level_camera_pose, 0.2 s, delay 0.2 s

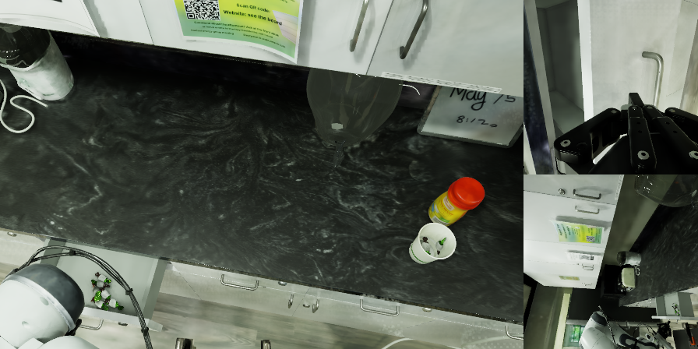R -480 1111 107, 12 64 76, -11 77 -63, 0. Camera 1026, 1 90 44, 100 -1 0
R380778277512564576489577437000

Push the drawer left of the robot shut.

R382779283514564576489577437000
